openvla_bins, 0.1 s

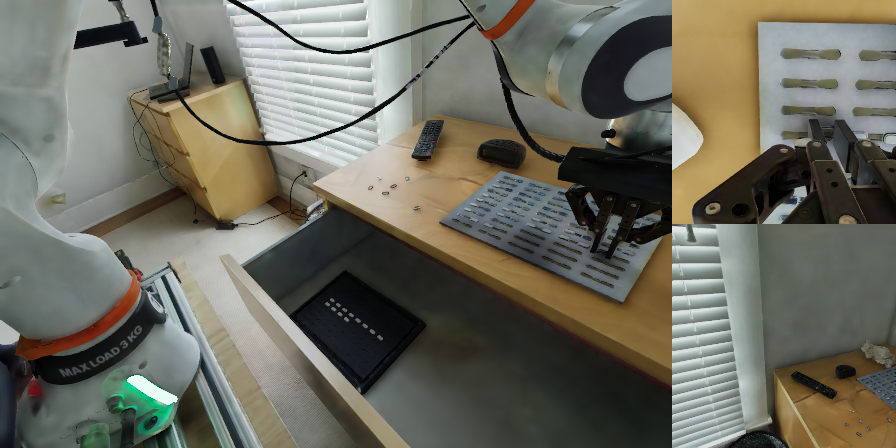R 399 33 487, 17 79 59, -65 -36 67, 14. Camera 407, -16 -78 -60

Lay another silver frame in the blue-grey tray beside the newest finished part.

128 128 128 128 128 128 11
